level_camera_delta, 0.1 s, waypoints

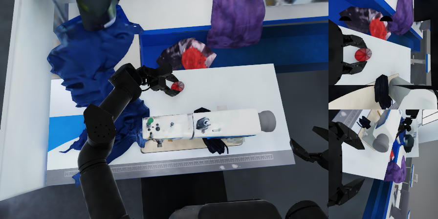R 578 792 77, -34 59 73, 90 -4 44, 108. L 73 924 321, 66 75 8, 11 0 -99, 53. Camera 948, 1 98 21, 100 -1 0

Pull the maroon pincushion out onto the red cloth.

L500503499499500500476
